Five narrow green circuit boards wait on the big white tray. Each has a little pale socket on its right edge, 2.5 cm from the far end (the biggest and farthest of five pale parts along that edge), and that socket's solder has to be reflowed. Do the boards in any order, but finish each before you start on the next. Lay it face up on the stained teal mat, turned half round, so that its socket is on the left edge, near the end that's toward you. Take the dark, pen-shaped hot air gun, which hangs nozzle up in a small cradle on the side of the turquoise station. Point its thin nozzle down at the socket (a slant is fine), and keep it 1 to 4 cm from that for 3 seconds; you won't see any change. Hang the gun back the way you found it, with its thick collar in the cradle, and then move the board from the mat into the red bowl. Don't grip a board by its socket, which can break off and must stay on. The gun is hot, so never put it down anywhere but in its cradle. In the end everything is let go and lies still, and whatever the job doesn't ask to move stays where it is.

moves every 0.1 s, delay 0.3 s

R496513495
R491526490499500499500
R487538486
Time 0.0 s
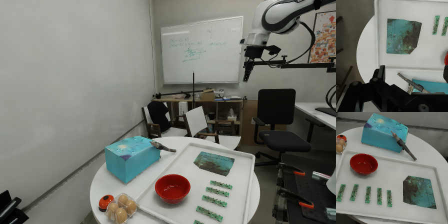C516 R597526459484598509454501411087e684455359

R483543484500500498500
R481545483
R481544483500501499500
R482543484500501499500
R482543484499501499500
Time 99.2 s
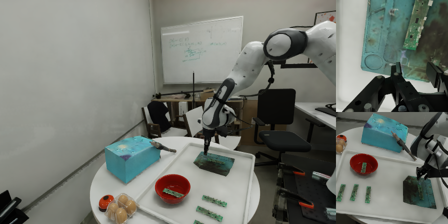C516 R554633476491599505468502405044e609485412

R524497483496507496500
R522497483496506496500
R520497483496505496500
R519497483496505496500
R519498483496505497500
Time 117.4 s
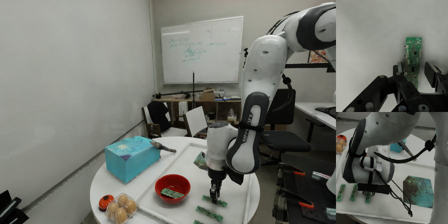C516 R545643394500600500452500412038e598481376

R498505501
R498504501
R498503502
R498503502
R499502501
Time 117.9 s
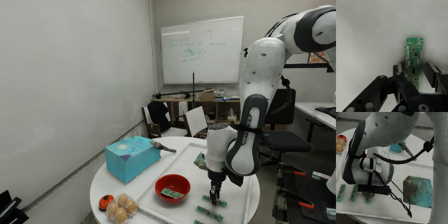C516 R545645394500600500452500412038e597482377

hold
hold
hold
hold
hold
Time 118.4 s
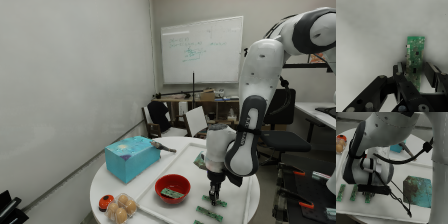C516 R545645394500600500452500412038e596483377

R500499500500500500461
R500499500500500500461
R500499500500500500464
R500499500500500500475
R500498500500500500475
R500497500500500500475
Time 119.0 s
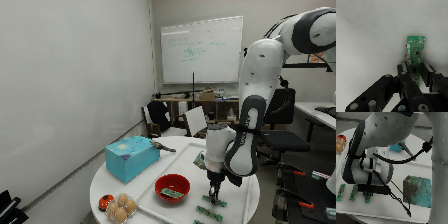C516 R545645394500600500452500412025e596483377

R500487500
R501477500
R501468500
R504461500
R508467499499524498490
R511476498499547498490
R512485496499565498490
R512491495499574497490
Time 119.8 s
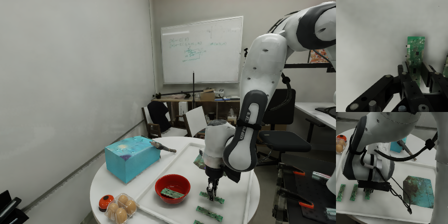C516 R542640395498600500450499414025e598480376

R511494495499578497490
R509494496499579498490
R507495497499580498490
R506497498499580498490
R509499512500564497490
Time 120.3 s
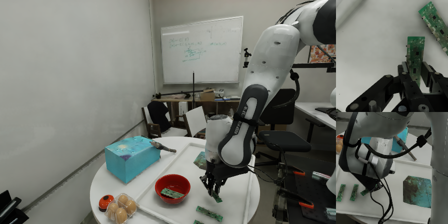C516 R543636395498600500402498479025e601477368

R511501526500548497490
R513502538500536498490
R514501544499532498490
R513501545499530498490
R512501543498529499490
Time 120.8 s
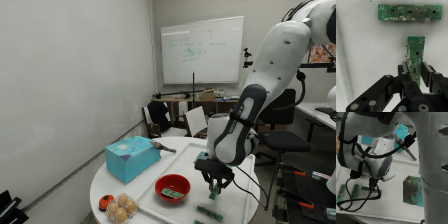C516 R546635399498600501419498558025e601477362

R511501542498528499490
R511501541498527499490
R511501541498527499490
R510501541498527499490
R510502541498528499490
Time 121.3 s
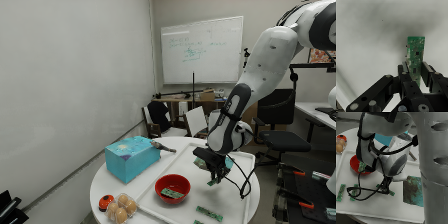C516 R552635418499600501447498585025e599479368

R510502542498528499490
R510502542499528499490
R510502542499527499490
R510502542499527499490
R510502542498527499490
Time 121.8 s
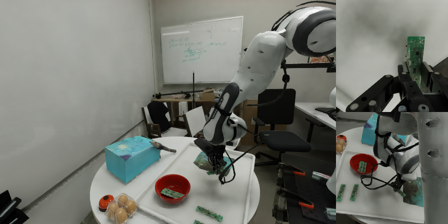C516 R557635433499600501474499597025e597481373

R510502543498528499490
R510502544498528499490
R509502544498528499490
R509502544499528500490
R508504542499526500490
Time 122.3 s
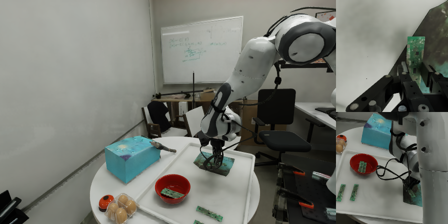C516 R562635449499600501507499600025e595484379

R508506537499524499490
R505506530498519499490
R503510521499515499490
R500513515499511499490
R500514510499508499490
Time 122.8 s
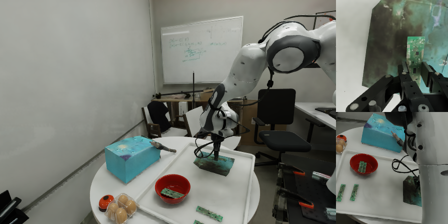C516 R567636464499600501537499593025e593489385

R499513507498507499490
R498512504498505500490
R497511502498504500490
R496511501498503501490
R496511501499503501490
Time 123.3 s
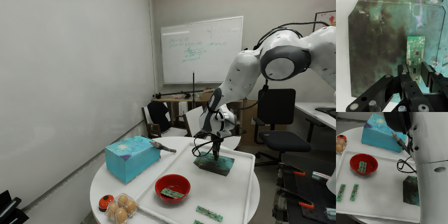C516 R568640469500600501546499589025e591494388

R496509501
R497506502
R497503503
R497501504
R497500504
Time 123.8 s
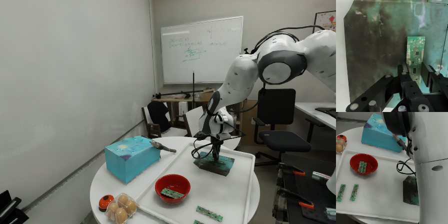C516 R568644469500600500548500588025e590497390

R497500503
R498500502
hold
hold
hold
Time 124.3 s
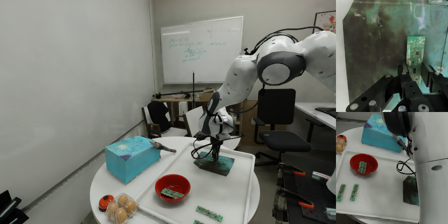C516 R568645469500600500548500588025e589498390

hold
hold
hold
hold
R501500500500500499535
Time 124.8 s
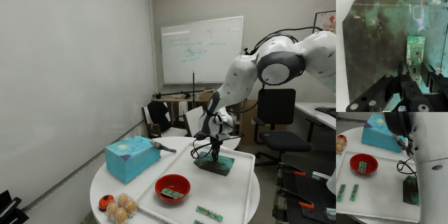C516 R567645469499600500549500587025e589498390

R501500500500500499535
R501499500500500499535
R501499500500499499526
R501498500500499499516
R501496500500499499506
